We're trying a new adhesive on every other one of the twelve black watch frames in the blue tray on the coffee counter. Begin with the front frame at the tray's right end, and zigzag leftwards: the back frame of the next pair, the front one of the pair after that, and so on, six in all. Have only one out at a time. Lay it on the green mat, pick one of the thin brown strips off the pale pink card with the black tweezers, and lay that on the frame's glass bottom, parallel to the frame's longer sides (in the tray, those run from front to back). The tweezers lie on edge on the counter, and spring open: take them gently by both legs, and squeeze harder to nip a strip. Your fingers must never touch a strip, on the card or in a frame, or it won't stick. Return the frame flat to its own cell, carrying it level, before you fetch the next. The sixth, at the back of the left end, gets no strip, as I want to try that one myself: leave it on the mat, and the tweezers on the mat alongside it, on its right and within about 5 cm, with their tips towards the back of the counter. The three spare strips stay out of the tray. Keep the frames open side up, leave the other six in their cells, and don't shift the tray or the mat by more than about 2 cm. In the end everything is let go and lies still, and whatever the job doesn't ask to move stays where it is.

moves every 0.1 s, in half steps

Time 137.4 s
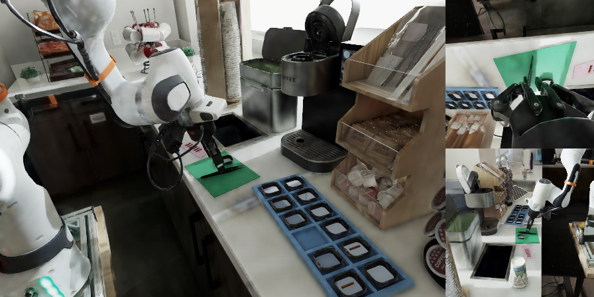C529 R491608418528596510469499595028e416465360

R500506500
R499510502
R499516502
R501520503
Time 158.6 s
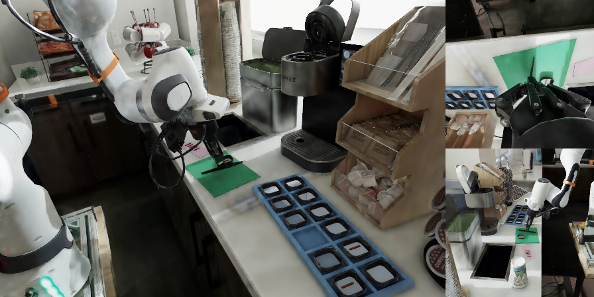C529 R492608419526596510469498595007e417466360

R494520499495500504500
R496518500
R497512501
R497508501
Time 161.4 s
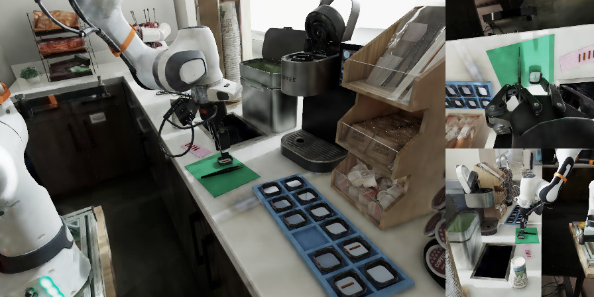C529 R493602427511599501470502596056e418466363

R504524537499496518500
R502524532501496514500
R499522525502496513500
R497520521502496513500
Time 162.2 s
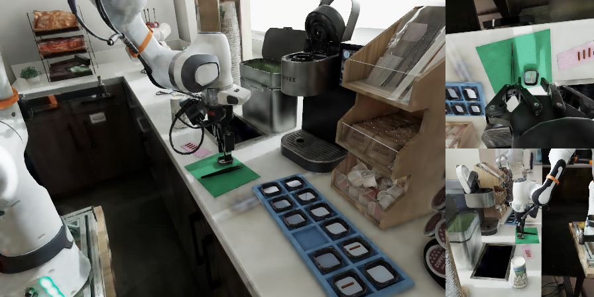C529 R494608433502600499469502595056e427470368

R495510509503498507500
R496506507504498505500
R496502507
R496500507
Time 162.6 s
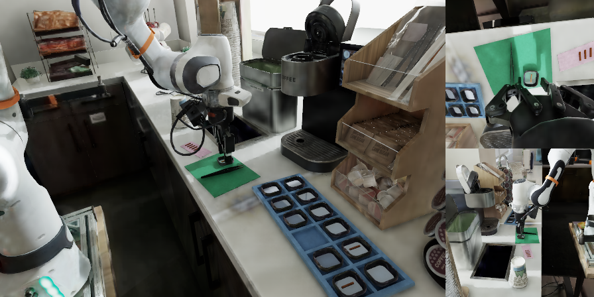C529 R494609433501600499470502595056e428471368

R496500507
R495500504
R496500502
hold
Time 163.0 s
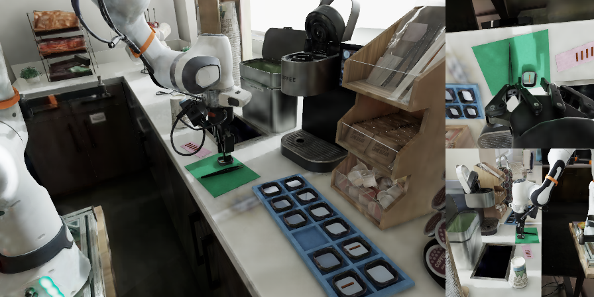C529 R494609434500600500469500595056e428471368

hold
hold
hold
hold
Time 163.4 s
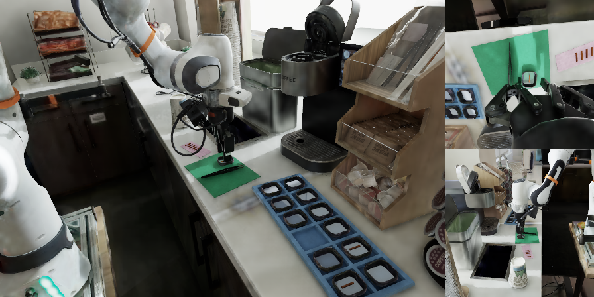C529 R494609434500600500469499595056e428471368

hold
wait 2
R501506498
R503510499
R503514499
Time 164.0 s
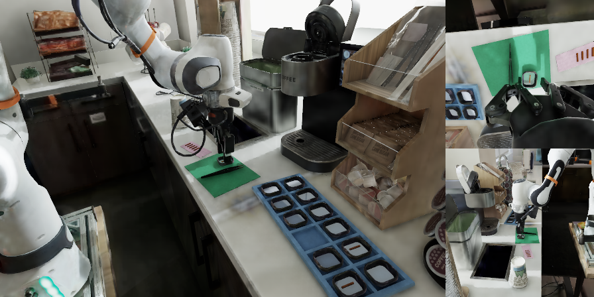C529 R494609433499600500469499595056e428471368

R504514500
R506514501
R508512502
R510508503
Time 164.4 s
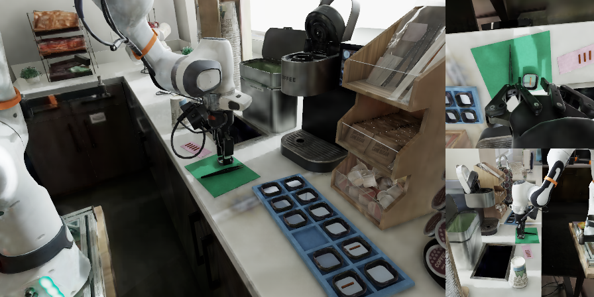C529 R493611433498600500469500595056e429471369

R510504503
R511502504
R511502504
R510502503
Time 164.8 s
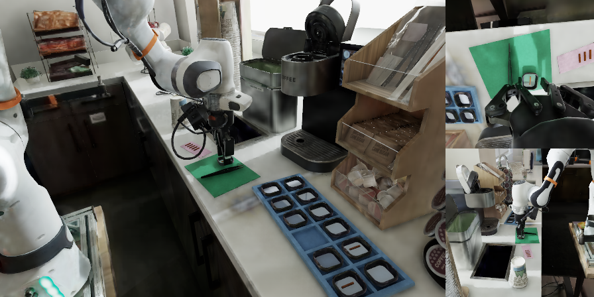C529 R493611433499600500469499595056e430471369

R507502500
R505502499
R505502496
hold
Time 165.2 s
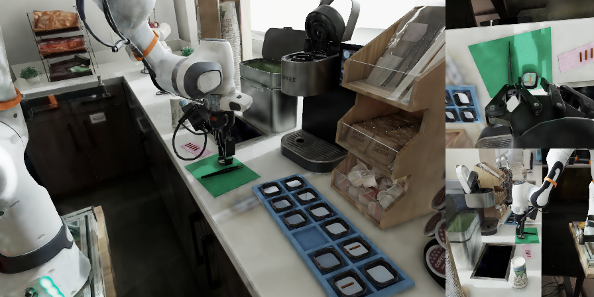C529 R494612434500600501468499595056e430472369

hold
hold
hold
hold
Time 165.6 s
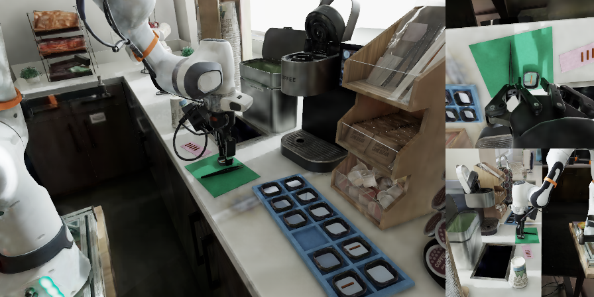C529 R494612433500600501468499595056e430472369

R499498502498500499460
R499498502500500500460
R498498503500500500460
R496498502500500500460
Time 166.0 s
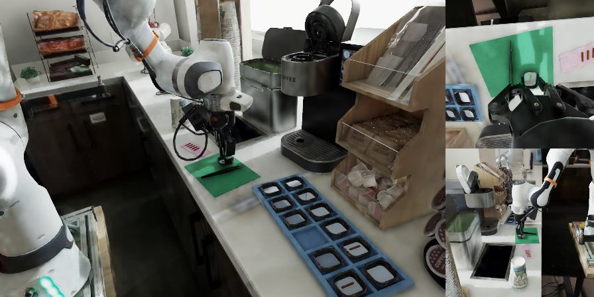C529 R495612433500600500468500595041e430472369

R496500502500500500460
R497500501500500500460
R498500499500500500460
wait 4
R498480499
R499460497
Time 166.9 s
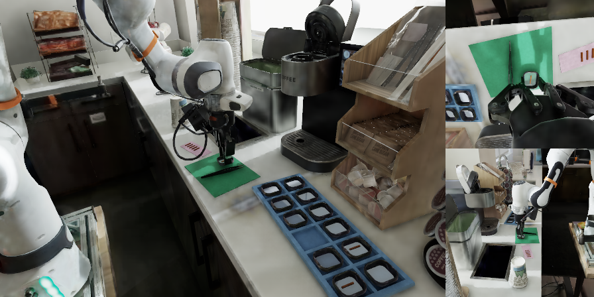C529 R494611434500600501468500595041e430471369

R499446497
R498436496
R501440479
R504448465
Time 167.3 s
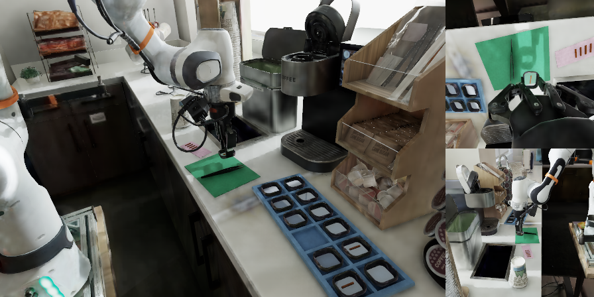C529 R496605433503600501469500595041e426470367

R514464441499498506490
R525478419499498506490
R523488418499498506490
R523492414500498507490
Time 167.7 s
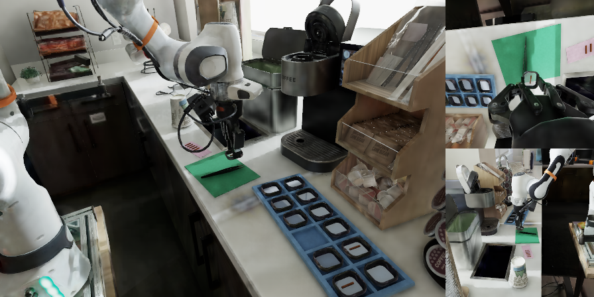C529 R502602424503600500469501595041e425469364

R522492413500498507490
R523490411501496505490
R514488429501496505490
R515488428501496505490
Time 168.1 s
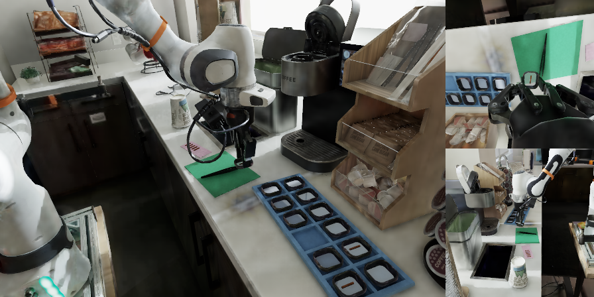C529 R508602412502600499470501595041e426468362

R516488426501496505490
R522490416501496505490
R514490429501498505490
R515490428503498507490
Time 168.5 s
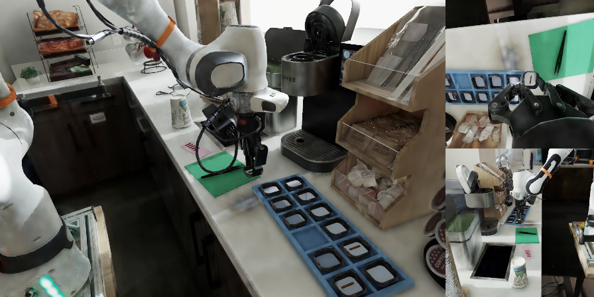C529 R514602401502600499470502595041e426468360

R517490429503496507490
R522490420504496505490
R517490433504496505490
R521490433504498505490
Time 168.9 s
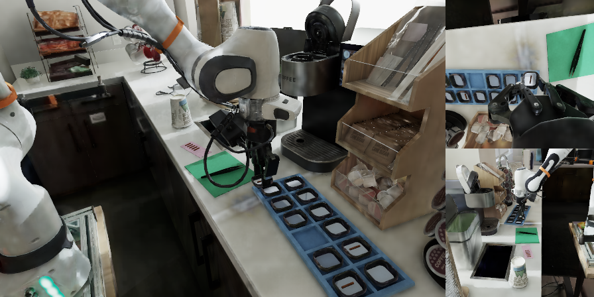C529 R518602391502600499470502595041e427468358

R527490432502498504490
R532490426502496504490
R527492439504496505490
R529494436503496507490
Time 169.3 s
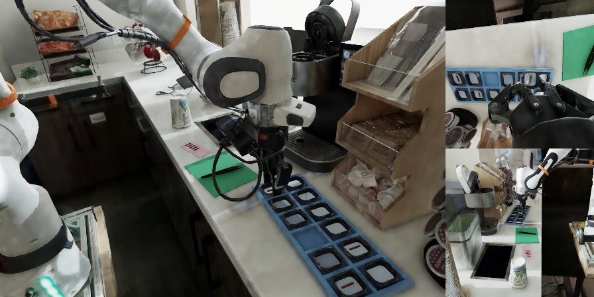C529 R523601380503600499470502595041e428468356

R532498435503496507490
R539500428503496507490
R532502442503496507490
R534504439505498508490
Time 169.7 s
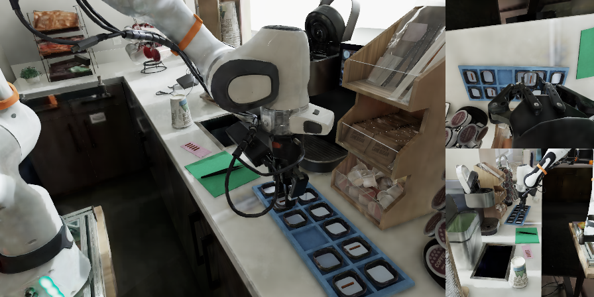C529 R528601368503600498470503595041e430469354

R535504437505498508490
R535504437505496508490
R533512441505496508490
R529518452505496508490
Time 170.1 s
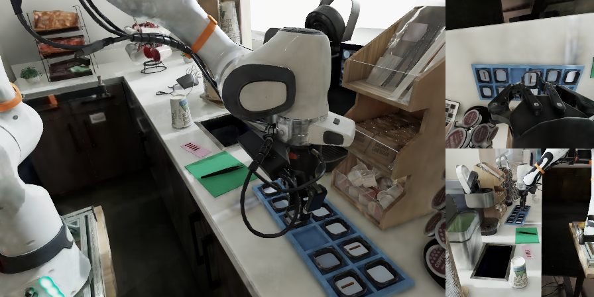C529 R534602358502600498470503595041e434471352

R524520463506496506490
R517518475506496506490
R515518483506496506490
R512518488504498505490
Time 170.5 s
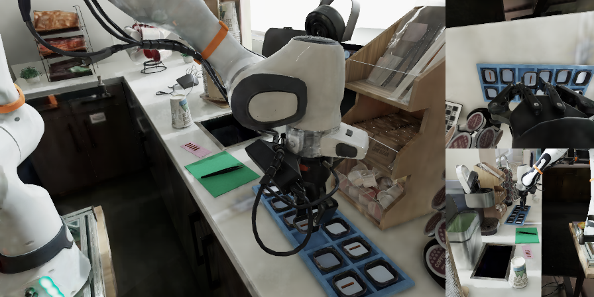C529 R536604353501600498470503595041e437472351

R510518492505498503490
R510518492505498503490
R509516493505496503490
R509518496506496501490
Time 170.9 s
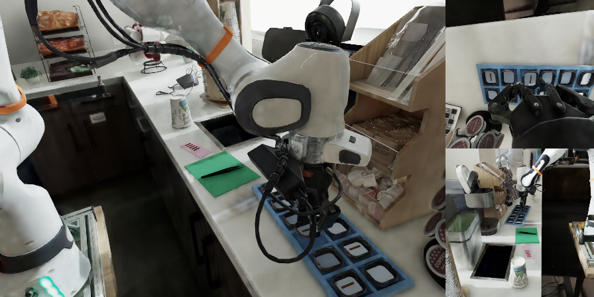C529 R536606352500600498470502595041e439474351

R508520498506496501490
R507516500506498501490
R509512501507498500490
R509506501505498499490
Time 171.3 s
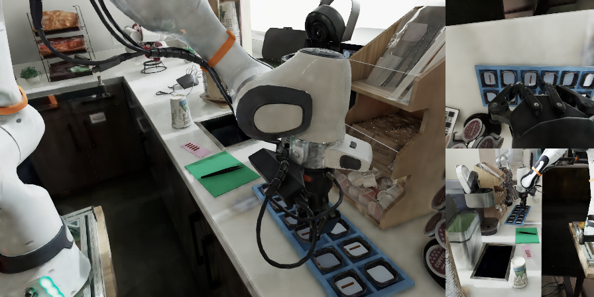C529 R536608352499600498470502595041e441474351

R509504501505498499490
R509502501505498499490
R507502500504498500490
R506502501
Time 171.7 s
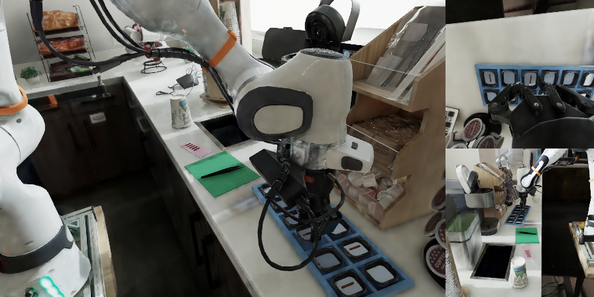C529 R537608352500600499470501595041e441474351

R505502503
R502502504
R500502504
hold
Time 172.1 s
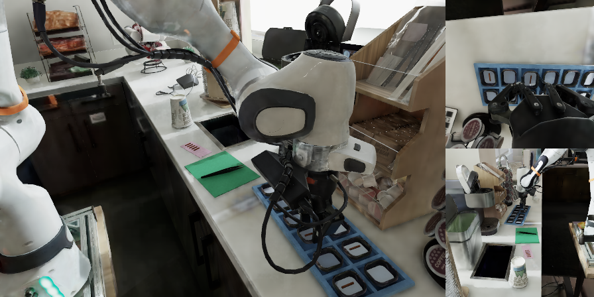C529 R538609352500600500469500595041e442475351

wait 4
R498502499
R497506501
R497510501
R499512502
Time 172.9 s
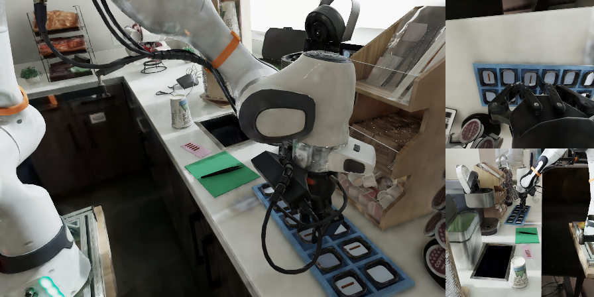C529 R537610352499600500469500595041e442475351

R500512500
R500510500
R503508499
R504504500
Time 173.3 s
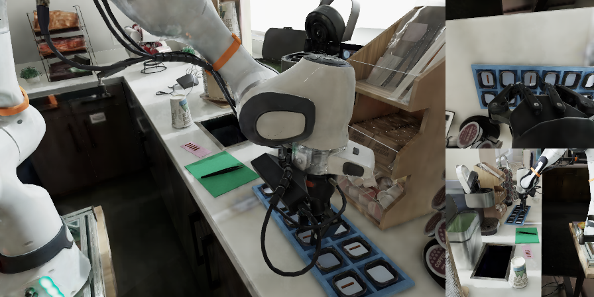C529 R537611352499600500469500595041e443475351

R504504500
R504502500
R504502500
R504502500
hold
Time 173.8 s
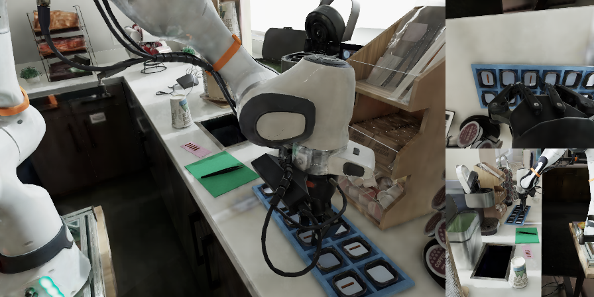C529 R537611352499600500469500595041e443476351

hold
hold
hold
hold
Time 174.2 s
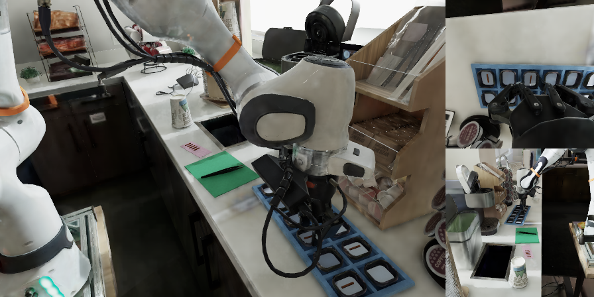C529 R538611352500600500469500595041e443476351

R499498502500500500514
R499498502500500500509
R500496500500500500509
R500496500
